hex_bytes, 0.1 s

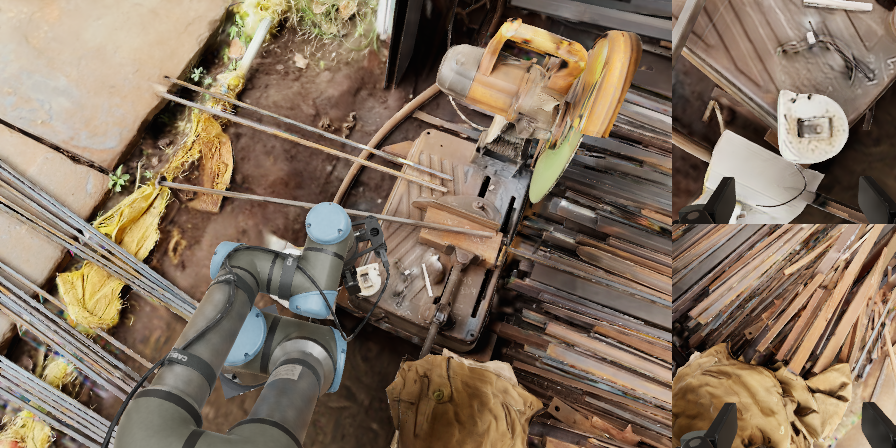R 334 823 -152, 44 88 16, 35 -1 -94, 88. L 28 1186 363, 16 99 3, 29 -1 -96, 87. Camera 1420, 0 93 37, 100 0 0

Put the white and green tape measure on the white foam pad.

80080080080080080000084082A834800800800013
